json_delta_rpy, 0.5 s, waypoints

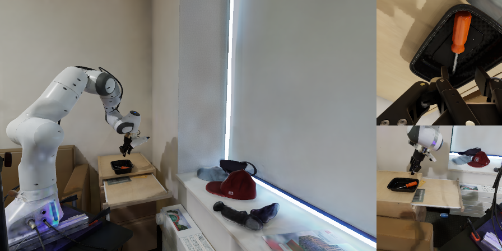R 675 235 138, 19 42 -88, -98 8 -18, 41. Camera -376 -828 539, 87 47 -13, 47 -88 2

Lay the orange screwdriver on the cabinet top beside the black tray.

{"arm": {"position": {"x": 7.3, "y": 28.1, "z": -85.6}, "rotation": {"roll": 0.0, "pitch": 0.8, "yaw": -0.9}, "grip": 0.46}}
